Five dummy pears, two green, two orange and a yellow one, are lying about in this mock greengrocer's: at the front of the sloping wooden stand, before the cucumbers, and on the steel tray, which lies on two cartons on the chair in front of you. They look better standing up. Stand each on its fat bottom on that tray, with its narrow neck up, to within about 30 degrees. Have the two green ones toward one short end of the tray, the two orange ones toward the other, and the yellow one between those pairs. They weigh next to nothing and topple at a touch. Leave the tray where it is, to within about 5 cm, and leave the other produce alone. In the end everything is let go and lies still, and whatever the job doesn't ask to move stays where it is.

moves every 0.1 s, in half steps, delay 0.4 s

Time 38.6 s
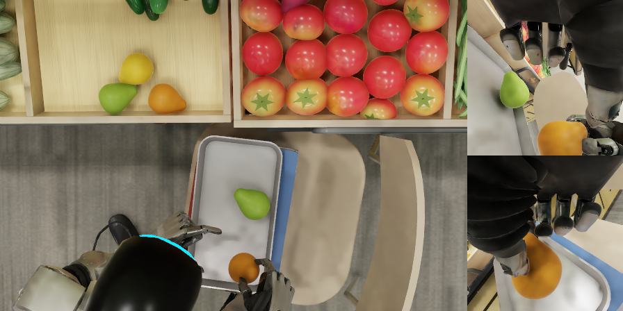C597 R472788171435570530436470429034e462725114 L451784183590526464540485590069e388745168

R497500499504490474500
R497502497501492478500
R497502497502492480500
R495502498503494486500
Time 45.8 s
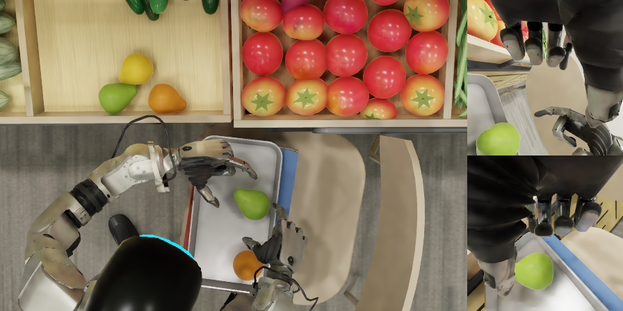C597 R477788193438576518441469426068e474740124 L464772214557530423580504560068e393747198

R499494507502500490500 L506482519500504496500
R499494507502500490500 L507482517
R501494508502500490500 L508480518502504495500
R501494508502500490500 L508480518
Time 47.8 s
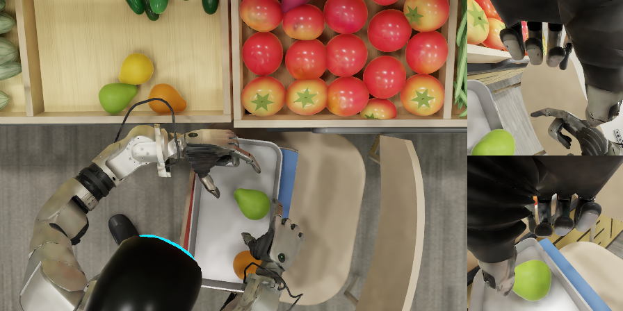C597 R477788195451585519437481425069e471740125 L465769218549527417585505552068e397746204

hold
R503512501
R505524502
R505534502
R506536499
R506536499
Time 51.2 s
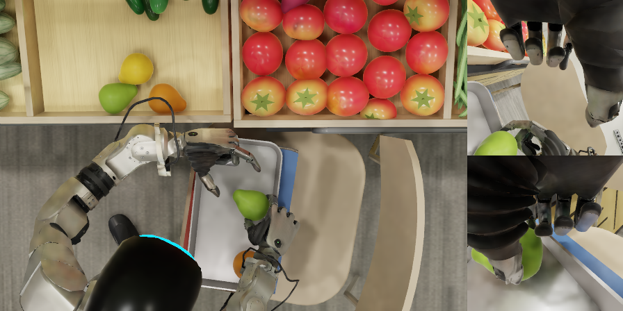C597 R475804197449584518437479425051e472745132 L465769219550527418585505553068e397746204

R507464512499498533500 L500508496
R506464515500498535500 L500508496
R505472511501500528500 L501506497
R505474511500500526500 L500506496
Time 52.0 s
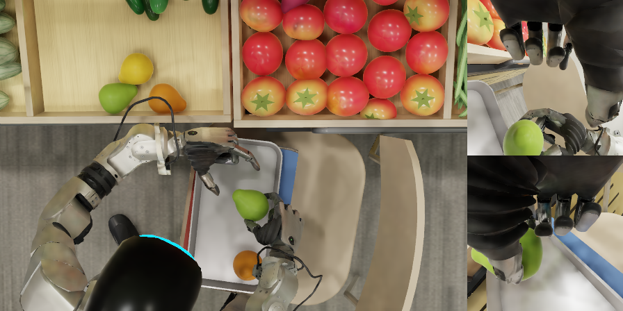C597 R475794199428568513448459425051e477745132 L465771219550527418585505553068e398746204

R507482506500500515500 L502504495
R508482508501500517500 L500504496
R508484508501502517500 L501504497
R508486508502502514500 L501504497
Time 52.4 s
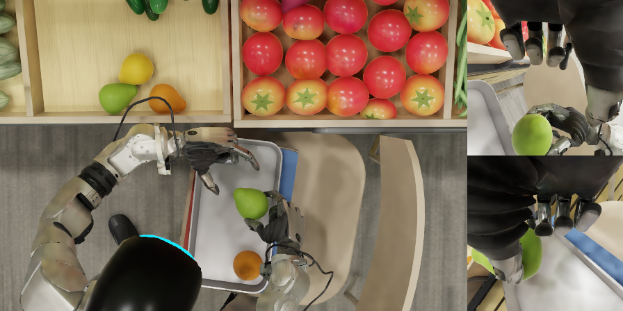C597 R475791200419558512455451425051e480746133 L465772219550527418585505553068e399746204

R508486508501500513500 L501504497
R509486507500500511500 L500504496
R509486507502500510500
R509488505501502508500
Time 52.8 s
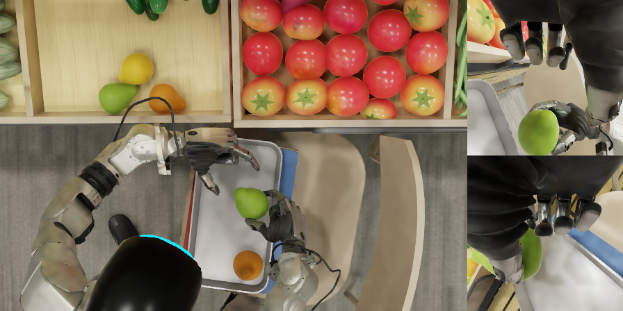C597 R475788201413549511460446426051e481746134 L465773219550527418585505553068e399747204

R507488506501502508500
R507488506501500508500 L500502500
R509490507501500506500
R509492505501502506500
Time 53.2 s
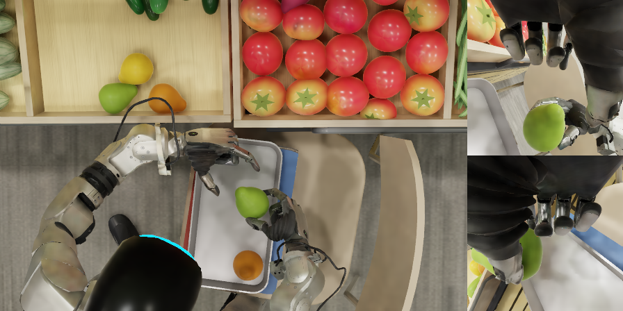C597 R476787201410542510465443426051e483746135 L465773219549527417585505552068e399747204

R509492505501502506500
R509492505 L500502500
R507490506502502504500
R509490507502502506500
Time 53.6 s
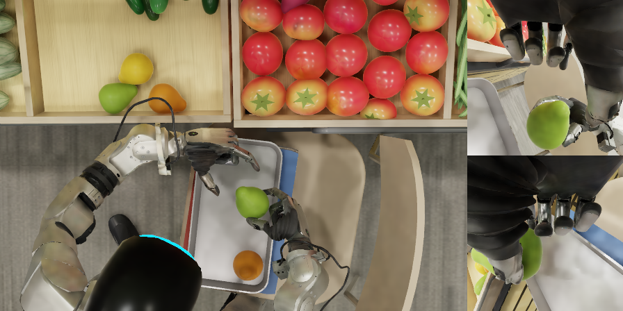C597 R476786201408538509468441426051e483746136 L465773219549527417585505552068e399747205

R509488507502502506500
R509490507502500506500
R507490506502500506500 L500502500
R508490508502502506500
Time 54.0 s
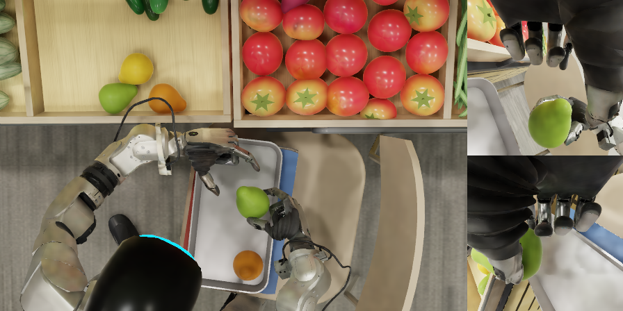C597 R476785202407535509470439427051e484746137 L465773219549527417585505552068e400747205

R507490506
R509492505
R509494505
R509494505
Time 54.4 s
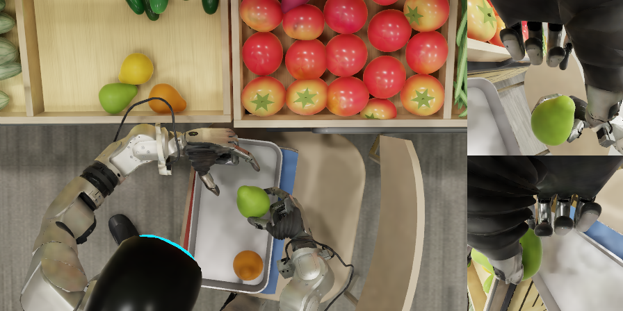C597 R476784202405531508473437427051e485747137 L465774219549527417585505552068e400747205

R509496505
R509496505
R506496504
R503498503
hold
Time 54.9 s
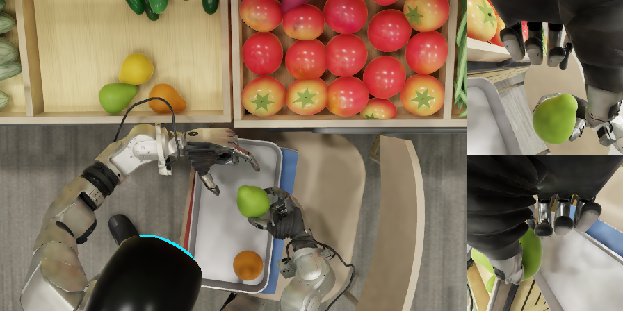C597 R476784202405529509474437427051e485747138 L465774219549527417585505552068e400747205

hold
hold
hold
L507504491502494499495
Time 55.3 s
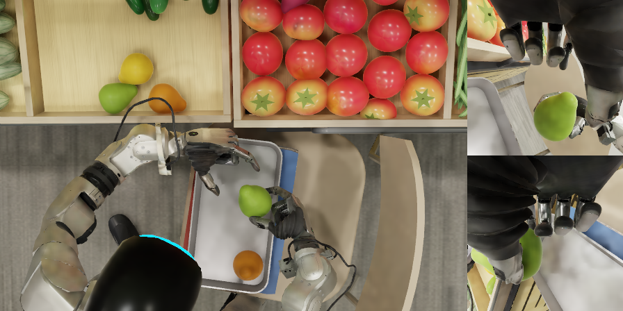C597 R477783202405529510473438426050e485747138 L465774219549527417585505552068e400747204

L514510481504488498495
L517510478503486497500
L517512478503490497493
L517514478502492499495
L516518476502494499493
L509514481501496502493
L506512484501498502494
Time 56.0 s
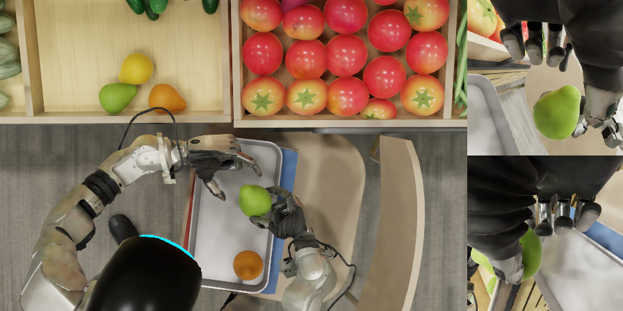C597 R477783203405529510473438426050e485747138 L467775216555527421582502558063e399748201

L506514482
L505510487498500501493
L500508489498502501495
L498504494498502501493
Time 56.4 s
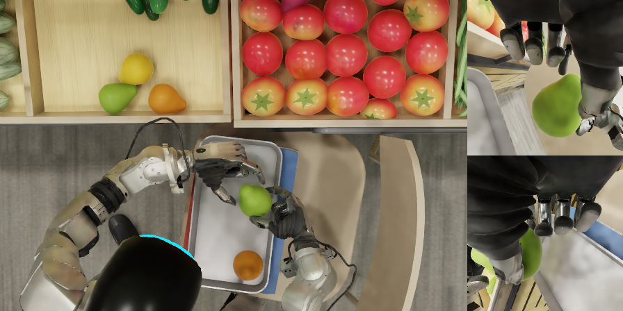C597 R477783203405529510473438426050e485747138 L470777213558528424579501561053e400749199

L500502496500502500493
L500502496500500500493
L500502496500500500493
L500502496498500501493
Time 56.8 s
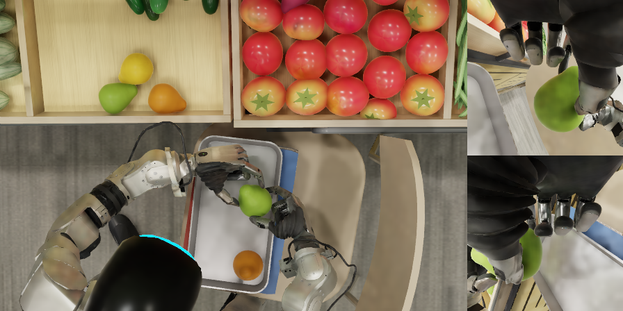C597 R477783203405529510473438426050e485747138 L470778212558528424579501561046e401750198

L498502496498500501493
L498502496498500501493
L499500498500500500495
L499500498500502500495
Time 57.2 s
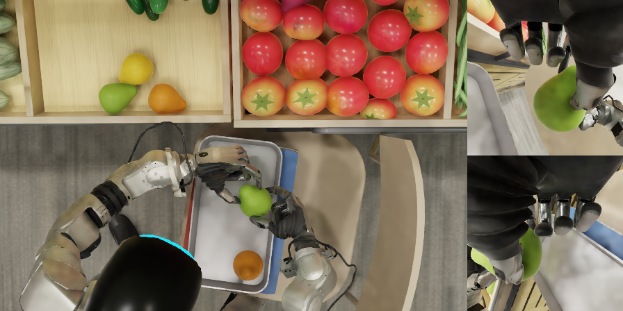C597 R477783203405529510473438426050e485747138 L471778211558528424579501561037e401750198

R500498500500500500525 L499500498500502500507
R500498500500500500525
R500498500500500500512
hold
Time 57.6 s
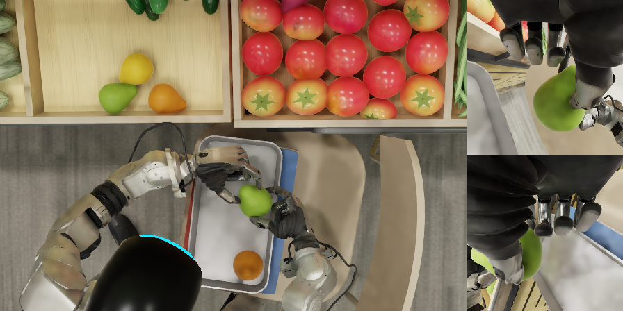C597 R477783202405529509473438426050e485747138 L471779211558528424579501561036e401750198

hold
hold
hold
R510498498 L500502504502498504500
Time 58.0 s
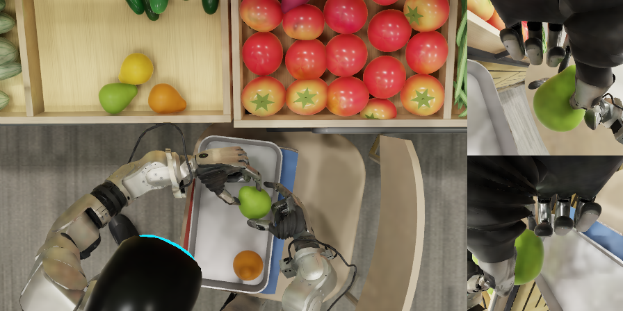C597 R477783203405530510473438426069e485747138 L470779211557528423580501560036e401750198

R523494497 L500504504502496506500
R529492496 L500502504505496507500
R529492496 L499508509510494513500
R525492494 L499512513515490520500
R522494491500500500496 L499516518521484524500
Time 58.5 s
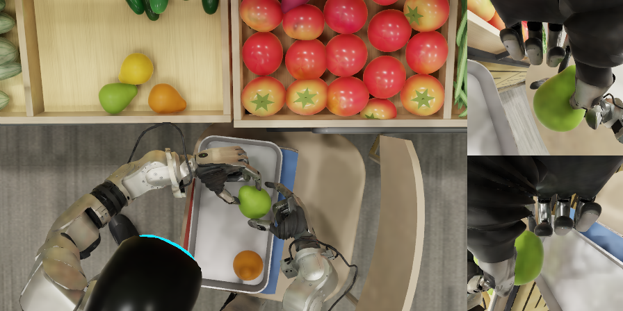C597 R478783202405530510473438426069e486746138 L470779211558529423579502561036e401750198

R517496488 L500516522524482527500
R512500488 L502512519519486520500
R510502487 L502510519519486520500
R507502486 L501512517518486521500
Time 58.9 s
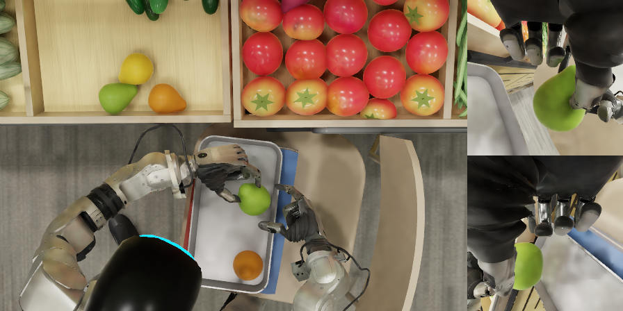C597 R483781202405530509473438426069e488746138 L470781212558538428577506564036e398750196

R506502484 L503512516518486521500
R507500486 L504512514519486520500
R505500487 L505512511519484518500
R505500487 L504510509518484516500
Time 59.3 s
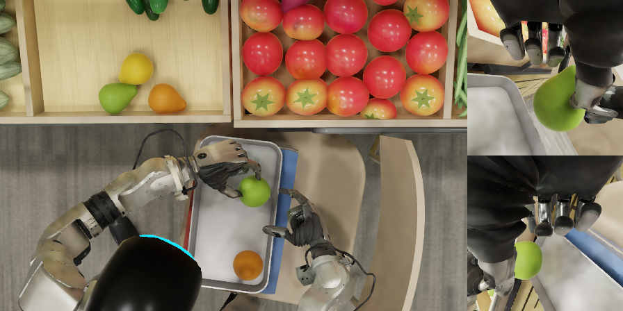C597 R484781200405530509473438426068e489745136 L470783215558552437570508571036e397750194

R504500490 L503506507514488513500
R505498491 L501506508514488513500
R507498491 L503506507514488512500
R506500489 L504506505514486512500
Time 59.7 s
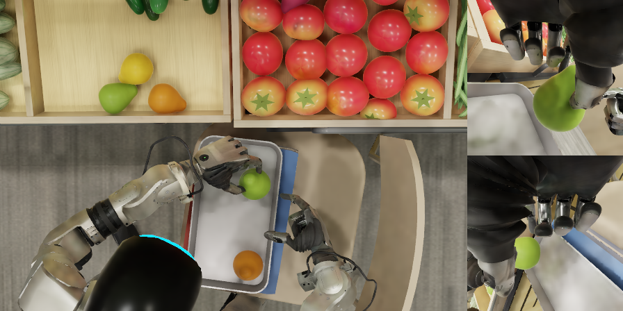C597 R485781197405530509473438426068e489744135 L471785217556565448562509578036e397750191

R504500490 L502504506514488512500
R505500491 L502504506511490511500
R505500491 L502502506510490509500
R505500491 L503502503509490507500
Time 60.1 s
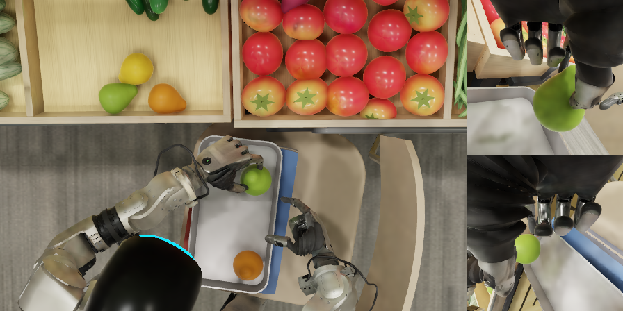C597 R485781196405530509473438426068e489743133 L471787218554572457556508583036e399751189

R505502491 L503500501511492506500
R504500494 L503500501509492507500
R503502492 L503500501509492507500
R505502491 L503498501509492505500
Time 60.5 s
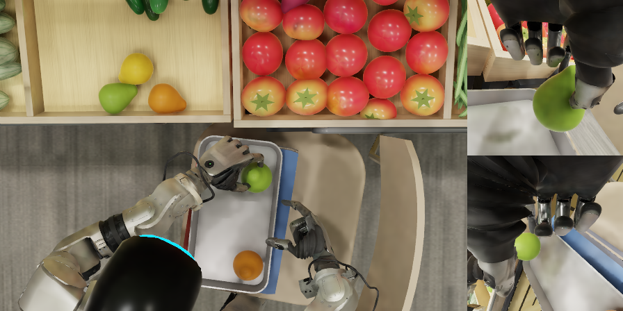C597 R486781194405530509474438426068e488743132 L472788218552577464550507586036e401752187

R505500491 L503500501509492505500
R505502491 L503500501509492505500
R505502491 L503500501509492507500
R505502491 L500502500509492507500
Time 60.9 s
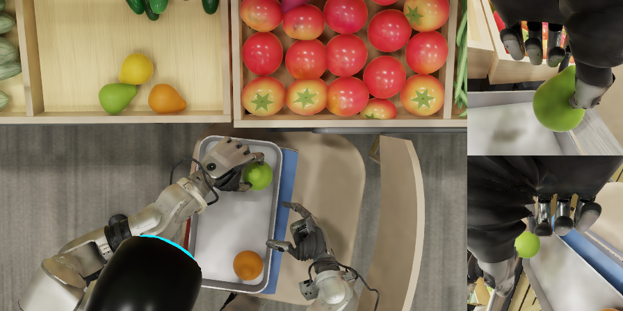C597 R486780194405530509474438426068e488743132 L472788219551581469545505589036e403752185

R505502491 L500502500509492507500
R505502491 L502502499509492507500
R504502494 L502502499506496504500
R504502494
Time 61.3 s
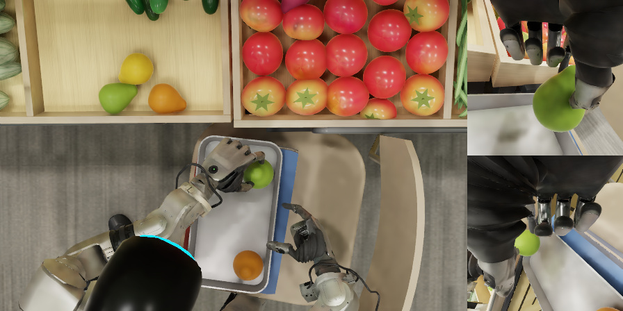C597 R486780193405530509474439425068e488742131 L473788219550583475540503591036e405752184

R505502496
R505502496
R503502497 L502496499
L501496497
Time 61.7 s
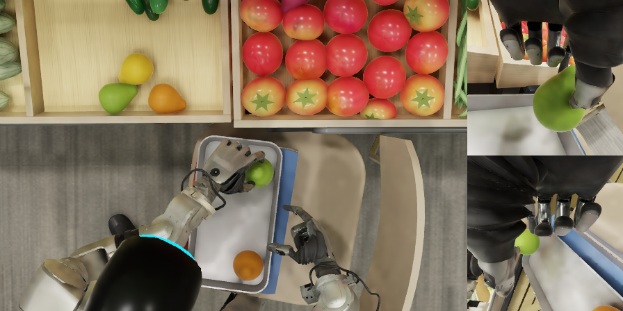C597 R486780192405530509474439425068e488742131 L473789219549585479536502593035e406753183

hold
hold
hold
hold
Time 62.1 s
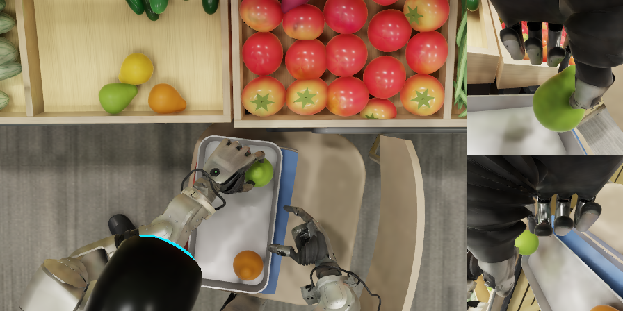C597 R487780192405530509473439426068e488742131 L473789220548585480537501593035e406753183

hold
hold
L500512500
L502524499502498499500
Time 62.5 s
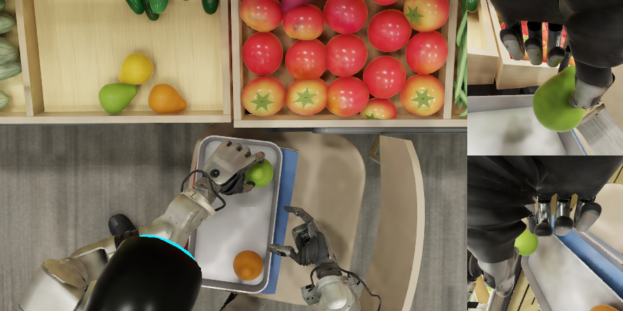C597 R487780192405530510473438426068e488742131 L473789219548585480537501593035e406752182

L502536499503498497500
L501538502
L501532502
L501524502
L501522502
L501520502
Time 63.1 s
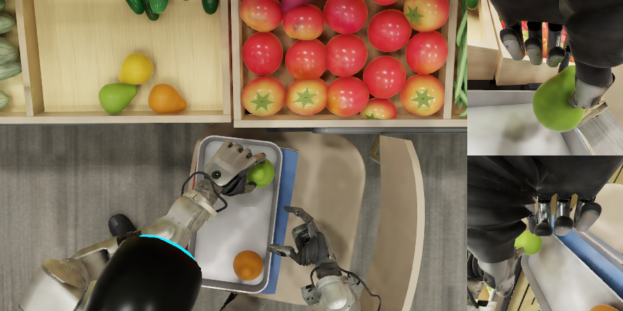C597 R487780192405530510473438426068e488742131 L473792219549585482536499593035e407753182

L501518502
L501514502
L501510502
L496510502
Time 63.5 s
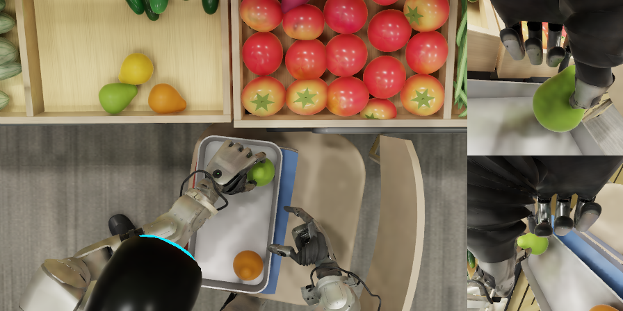C597 R487780192405530510473438426068e488742131 L473797219549585483536498593035e408753183

L494510502
L494508502498498501535
L494508502498498501535
L496506502498498501516
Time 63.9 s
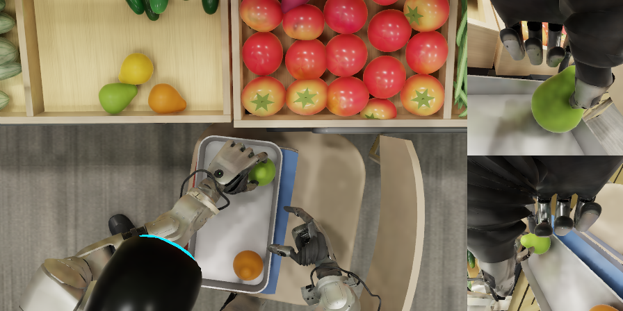C597 R487780192405530510473438426068e488742131 L474798219550585483537497593035e409753183

L496504502
hold
hold
hold
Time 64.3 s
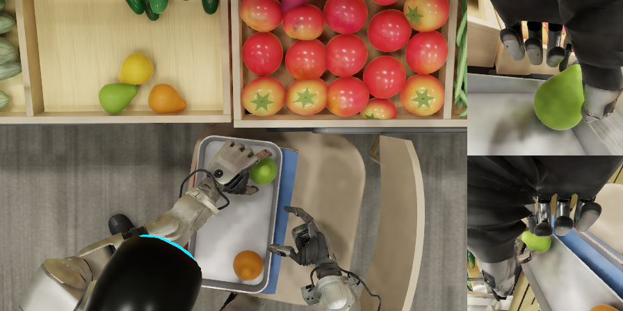C597 R487780192405530510473438426068e488742131 L474799219550585483536497593062e409753183

R497500503 L496490502
R494498507503500501500 L493478503
R492498508 L491466504
R491498508503502501500 L493464505
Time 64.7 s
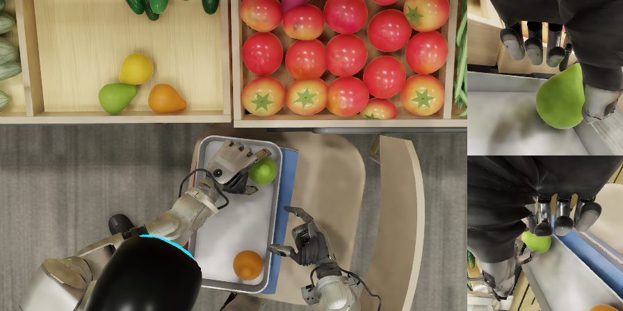C597 R487780192405530510473438426068e488742131 L473799219550585483536498593063e409753183

R491498510 L493464505
R492498512503502501500 L490468502503500501507
R491498510503500501500 L486472502503500501507
R491498510 L480478504502498504500
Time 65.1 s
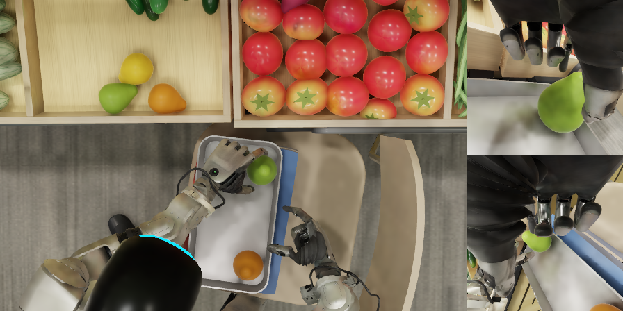C597 R486780192405529510474438426068e488742131 L472796220550585482535499594063e407753183

R491498510504500500500 L475482506502498506500
R492498512 L471484508502496506500
R492498512504500500500 L471484508502496506500
R489498511 L471484508502496506500
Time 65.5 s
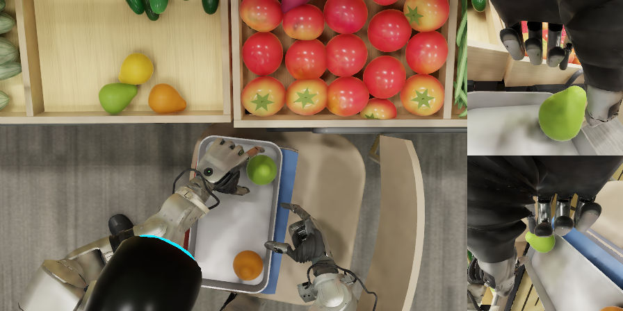C597 R485780193405528511473439425068e487743131 L469791220550585482535499594068e404752182

R489498511503500501500 L470484511502494506500
R489498511504500500500 L468484511502494506500
R491498510 L470484511502494506500
R491498510504500500500 L468486511502494506500
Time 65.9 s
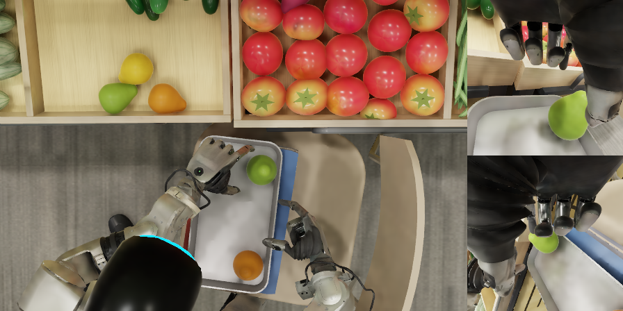C597 R484780195405527512473441424068e487743132 L465789221547587483534500594068e400752181

R491498510 L469488513501492506500
R490496513504500500500 L467488514501492508500
R489498511 L465488515501492508500
R489498511503500501500 L465488515501492508500
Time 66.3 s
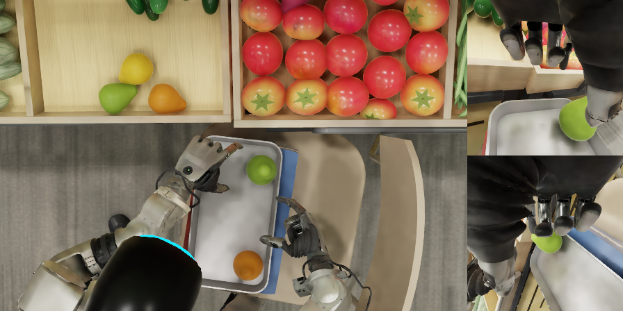C597 R483779196405527513473442423068e486744132 L460787222544588484532502595068e397751180

R489498511503502501500 L465488515501490508500
R490496513 L465488515501490508500
R489496511504500500500 L465490515501492508500
R489498511 L466490517501490508500
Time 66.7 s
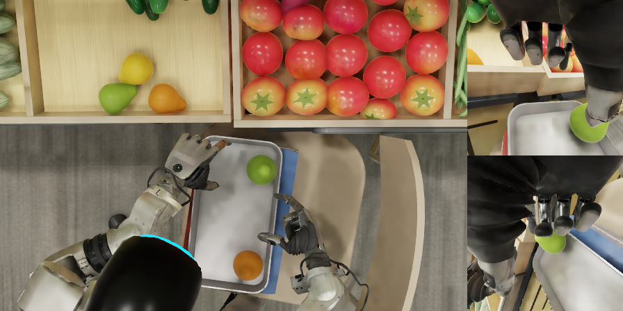C597 R482779198404526514473443422068e485744133 L455785223541590485528504596068e395750180

R489498511504500500500 L467492519501490506500
R489498511 L465492519501488506500
R489498511504500500500 L463492520499488509500
R488496514 L462492518499488509500
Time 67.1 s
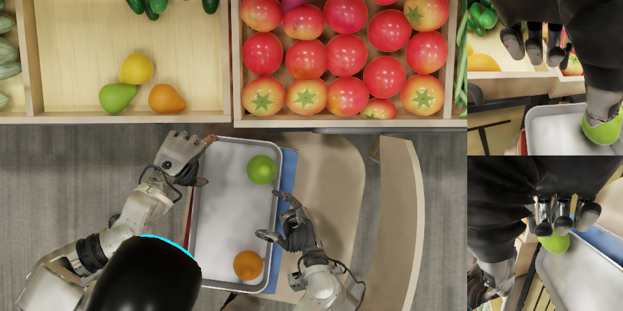C597 R481778199404525516473444422068e485745133 L449784225538591486524505597068e392750180

R488496514504500500500 L463492520499488509500
R489496511 L465490519501488508500
R489498511504500500500 L465492519501486508500
R489496511 L464492522501486508500
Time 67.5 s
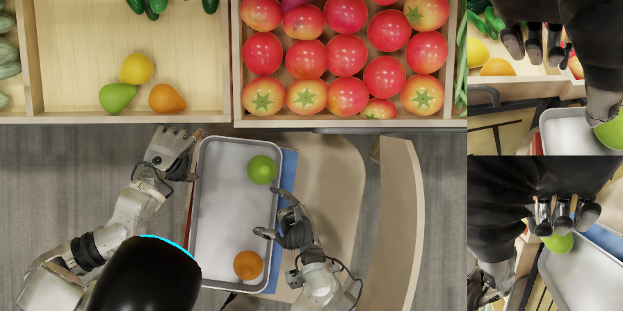C597 R480778201404524517472446421068e484745134 L444783227535593486518508598068e391749180

R488496512505500502500 L462494523499486509500
R488498512 L462494523499486509500
R488496512 L463492525499484507500
R488498512504498500500 L463492525499484507500
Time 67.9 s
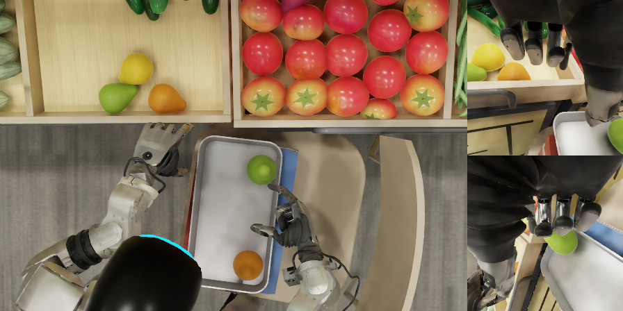C597 R479778202405524518472447420068e483745134 L440782230532594487512510599068e390749181

R489498511 L463492526501484506500
R488496512504500500500 L463492526501484506500
R488496512 L463492526499484507500
R488496512504500500500 L463494526499484507500
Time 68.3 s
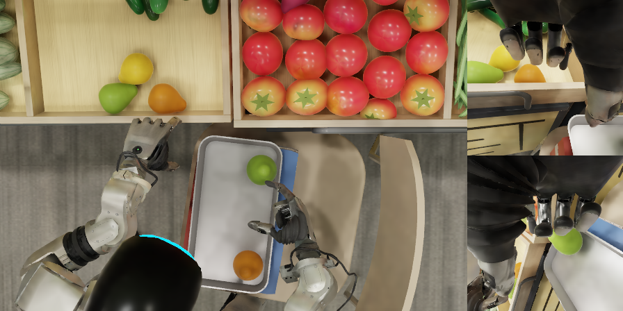C597 R478777203404523519472448419068e483746135 L434782232529595486504513599068e389748182

R488496512 L462496527499482507500
R488496512505500502500 L461498525499482507500
R488496512 L461496525499482507500
R486496513 L459496526499482507500
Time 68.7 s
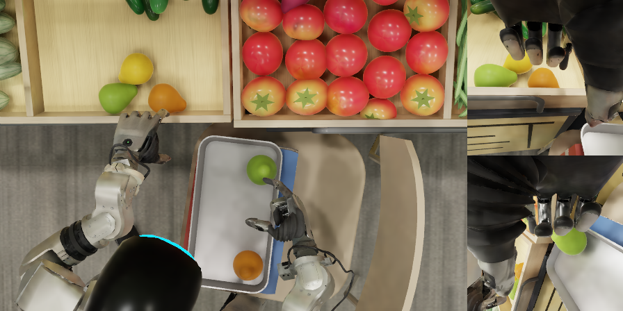C597 R477777205404522520472449418068e482746136 L430781235528595486496516599068e389748184

R486496513504498500500 L459496526499480507500
R486496513 L459498526499480507500
R488496512504500500500 L461498525499480507500
R488496512 L459498526498480505500
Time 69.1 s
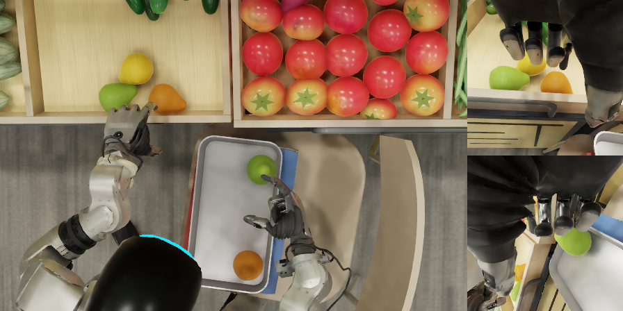C597 R476777206404521521471451418068e481747136 L425781238527595485487519597068e389748186

R486496513505500502500 L459496526498480505500
R486496513 L457498527495480504500
R486496513 L459498526495480504500
R486496513504498500500 L461498525497478503500
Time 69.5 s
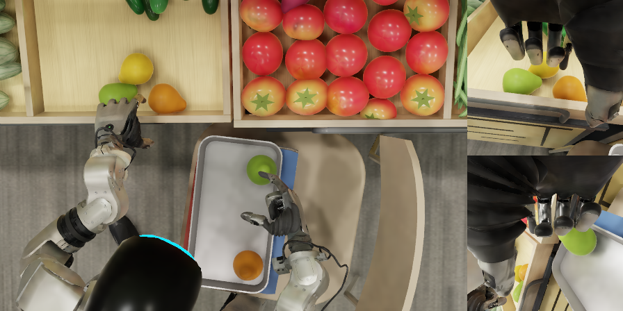C597 R475776208405521521471452417068e481747137 L421781241526595485478521595068e389748188

R486496513 L460498524496478502500
R486496513505500502500 L460498524496478502500
R486496513 L460498524496478502500
R488496512 L462498523496480502500
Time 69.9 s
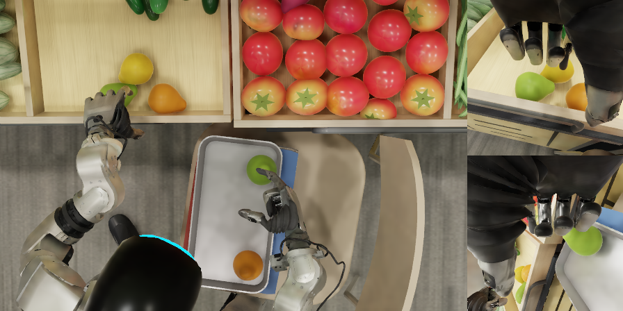C597 R474776209405520522471453417068e480748138 L416781245526595484469524592068e389747191

R487494510504498500500 L463498520496480502500
R487496510 L467498519498482501500
R487496510 L468498518498484501500
R489496509 L470496517500486500500
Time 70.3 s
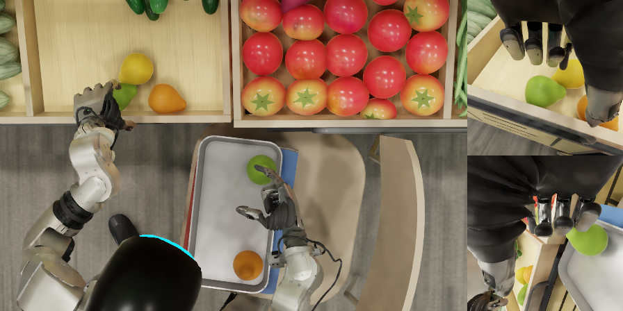C597 R473776211405518524470454416068e479748139 L411781248528594483459528587068e389747193

R488496507504498500500 L472494516500486500500
R488496507 L474494515500486500500
R488496507 L474494515501486502500
R488498507 L476496515501488502500
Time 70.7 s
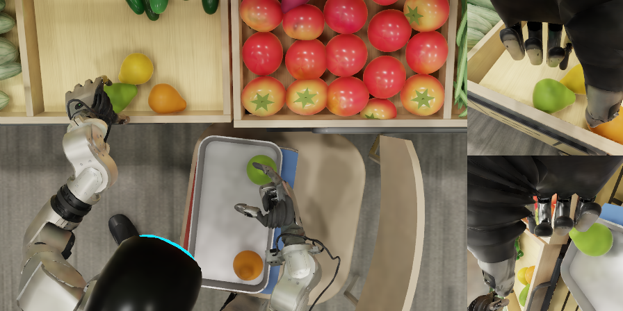C597 R472775212405518524470455416068e479748139 L407782250530594483453531583068e390747195

R489496509 L476496515501490502500
R488496507503498501500 L478494514501490502500
R488496507 L478494514501490502500
R490496507 L479494513501490502500
